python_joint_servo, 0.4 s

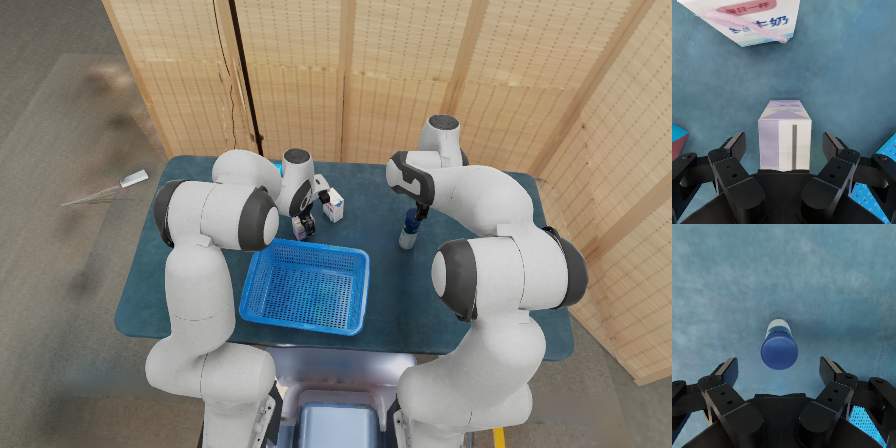R joints 3 5 3 -124 -1 129 50, 545 -194 217, 0 0 -100, -100 -2 0, 85. L joints -2 24 -7 -125 6 149 -2, 549 157 58, 0 0 -100, -84 -54 0, 80. Camera -191 -4 1203, 55 4 -84, 9 -100 2
right.servo_j([0.052, 0.092, 0.056, -2.162, -0.011, 2.251, 0.880])
right.gripper.move(0.085)
left.servo_j([-0.040, 0.417, -0.126, -2.188, 0.106, 2.595, -0.033])
left.gripper.move(0.080)

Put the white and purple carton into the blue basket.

right.servo_j([0.051, 0.088, 0.056, -2.168, -0.010, 2.253, 0.879])
left.servo_j([-0.041, 0.424, -0.125, -2.183, 0.104, 2.599, -0.039])
left.gripper.move(0.027)
